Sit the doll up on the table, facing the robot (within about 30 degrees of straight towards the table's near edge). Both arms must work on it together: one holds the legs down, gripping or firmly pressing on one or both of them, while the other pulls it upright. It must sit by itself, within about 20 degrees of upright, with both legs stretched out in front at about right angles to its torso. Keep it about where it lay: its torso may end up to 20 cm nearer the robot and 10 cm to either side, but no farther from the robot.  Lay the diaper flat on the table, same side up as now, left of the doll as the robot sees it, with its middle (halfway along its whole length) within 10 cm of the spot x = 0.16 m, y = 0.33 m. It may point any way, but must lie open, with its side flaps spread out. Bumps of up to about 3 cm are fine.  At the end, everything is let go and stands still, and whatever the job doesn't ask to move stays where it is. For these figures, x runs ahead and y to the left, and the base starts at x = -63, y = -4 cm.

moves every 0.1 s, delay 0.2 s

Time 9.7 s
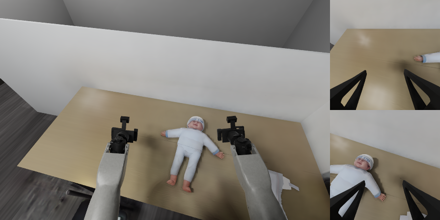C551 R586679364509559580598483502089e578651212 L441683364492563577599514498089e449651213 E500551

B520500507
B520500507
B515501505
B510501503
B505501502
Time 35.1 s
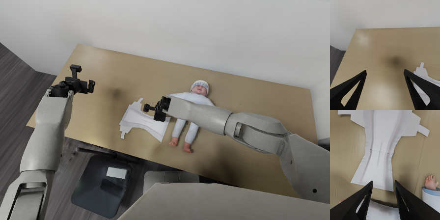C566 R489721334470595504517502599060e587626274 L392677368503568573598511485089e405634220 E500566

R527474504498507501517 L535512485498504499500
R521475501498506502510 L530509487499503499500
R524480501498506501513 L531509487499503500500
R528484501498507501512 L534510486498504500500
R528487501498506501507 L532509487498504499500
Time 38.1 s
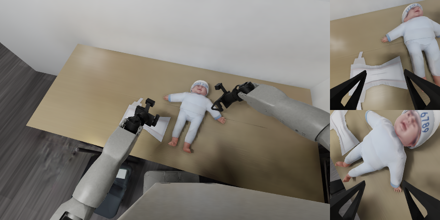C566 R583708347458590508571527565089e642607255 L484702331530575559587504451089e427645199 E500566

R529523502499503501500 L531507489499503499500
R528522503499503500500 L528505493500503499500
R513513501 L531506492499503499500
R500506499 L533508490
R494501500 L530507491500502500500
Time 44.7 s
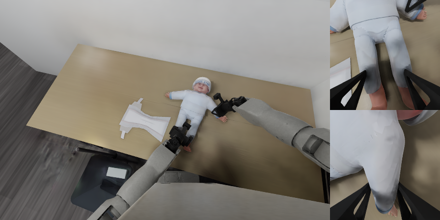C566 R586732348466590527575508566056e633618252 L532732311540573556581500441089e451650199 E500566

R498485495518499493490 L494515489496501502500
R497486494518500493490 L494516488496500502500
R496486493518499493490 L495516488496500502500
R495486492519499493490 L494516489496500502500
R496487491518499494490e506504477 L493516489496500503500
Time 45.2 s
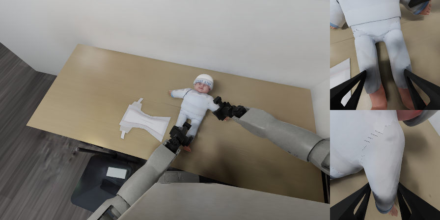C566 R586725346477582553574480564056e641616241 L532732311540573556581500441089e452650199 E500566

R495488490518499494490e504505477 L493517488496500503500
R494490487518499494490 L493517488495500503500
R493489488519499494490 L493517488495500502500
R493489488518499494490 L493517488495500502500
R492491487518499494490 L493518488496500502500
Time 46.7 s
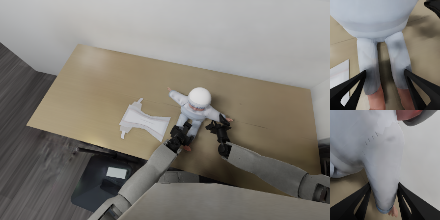C566 R581714330495517598553417517056e635628219 L533732312541572556581500441090e453651200 E500566

R488500486510499499490 L491519486495500503500
R489499487510499499490 L490519486495500503500
R489497490510498498490e482513484 L490518486495500503500
R490497492507498499490e485511485 L490518486495500503500
R491501490503500501490 L491519486495501503500
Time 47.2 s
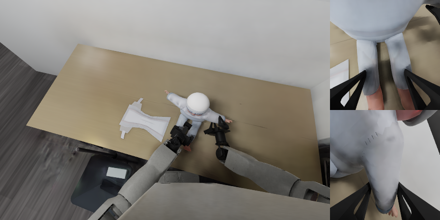C566 R580714328494504600547412507056e629633215 L533733312541572556581500441090e453651200 E500566

R492499493 L491519485495501503500
R492498496502498501490 L491518486495500503500
R492498496502498501490 L491518486495500503500
R492498496502498501490 L491518485495501503500
R493498496502498501490 L491518486495501503500
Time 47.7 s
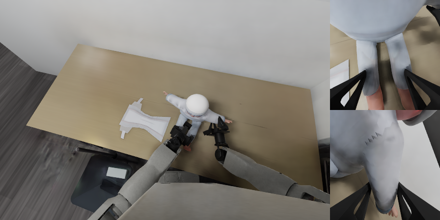C566 R580714327496503600548412505056e626635211 L533733312541572556581500441090e453651200 E500566

R493498496502498501490 L491518486495500503500
R493498496502498501535 L491518485495500503500
R493498496502498501535 L490518485495500503500
R494498496502499500529e490506486 L491518485495501503500
R505497502502502499509e488507483 L490519485495501503500
R509498486 L490504485495500503500
R506500470 L489489484495500503500
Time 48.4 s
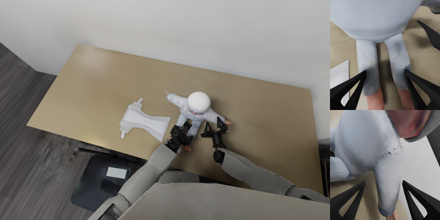C566 R576714326493502600549413505088e625636207 L534733312541572556581500441089e452650199 E500566

R510497464e502496460 L486479483497500502500
R512496464e500496455 L487470488
R511486465e504492454 L484467488
R505480465 L481468486
R505474467 L478469485
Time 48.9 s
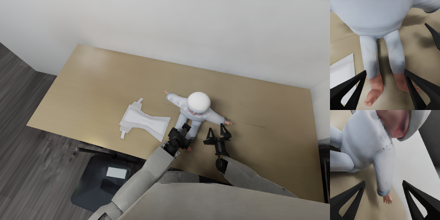C566 R577711312494500600549413503088e626634195 L529722305539576552580500441089e446649192 E500566

R511469474e511482459 L479471481
R513478489e503490469 L487484486
R510489496e498496481 L494496493
R503498497 L498503497
R503499501
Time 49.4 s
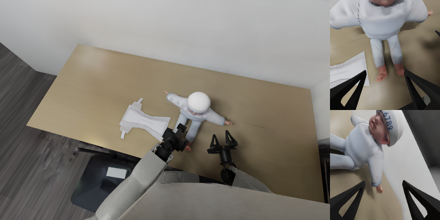C566 R578701301493501600549413504088e630629182 L521711300539576553581500441089e437646186 E500566

R506497504
R507497505
R505498503
R502500501
hold
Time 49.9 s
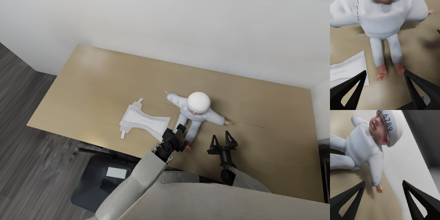C566 R578701301493501600549413504088e630629181 L521711300539576552581500441089e437646185 E500566

hold
hold
hold
hold
hold
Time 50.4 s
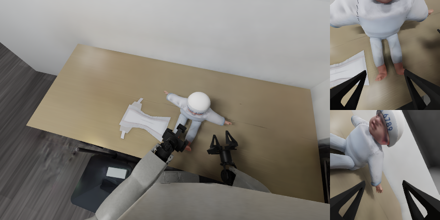C566 R578701301493501600548413504088e630629180 L521711300539576552581500441089e437646185 E500566

hold
hold
hold
hold
hold
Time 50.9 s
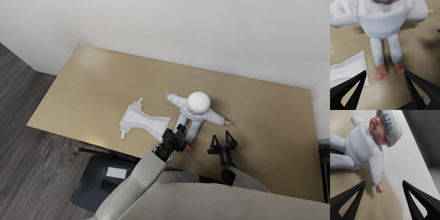C566 R578701301493501600548413504088e630629180 L521711300539576552581500441089e437646185 E500566

hold
hold
hold
hold
hold
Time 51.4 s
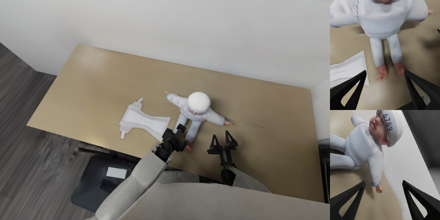C566 R578701301493501600548413504088e630629180 L521711300539576552581500441089e437646185 E500566

done
